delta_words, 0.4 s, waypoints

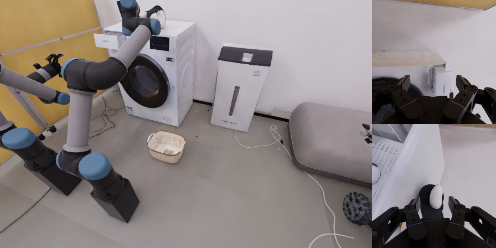R -330 188 1285, -12 34 93, -22 -93 31, 54. L -824 432 1099, 41 -14 90, -6 -99 -13, 85. Camera 1142, 0 68 73, 100 0 0

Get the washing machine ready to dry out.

R right 6 down 63 near 129 tipnear 14 cw 4 tipright 3 open 1 L right 0
